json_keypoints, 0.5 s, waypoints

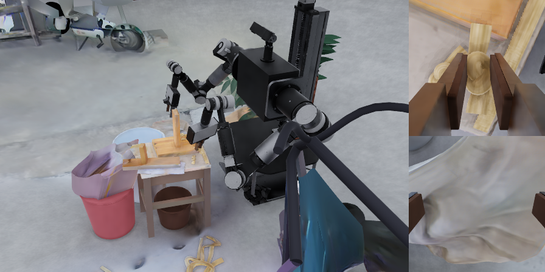R 403 -464 355, 23 2 -97, 0 -100 -3, 74. L 419 148 505, 9 -29 -95, -96 -28 0, 15. Camera 868 1477 1529, -28 -78 -56, -94 34 0
{"right": {"points": [375.3, -466.8, 472.0, 403.3, -417.0, 356.5, 403.1, -510.9, 354.1]}, "left": {"points": [408.8, 183.4, 619.1, 402.4, 143.2, 504.9, 435.8, 153.0, 504.8]}}

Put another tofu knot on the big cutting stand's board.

{"left": {"points": [402.0, 158.7, 621.8, 410.2, 119.1, 507.4, 438.0, 139.9, 507.5]}}
